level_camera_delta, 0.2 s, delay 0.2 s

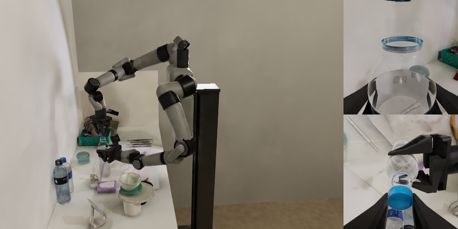R -361 682 1588, -2 100 0, 80 1 -60, 29. L -369 779 1594, -87 -5 49, 49 0 87, 57. Base. Camera 935, 0 34 94, 100 0 0

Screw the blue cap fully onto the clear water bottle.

R502509500501500498471 L500500500500500500460
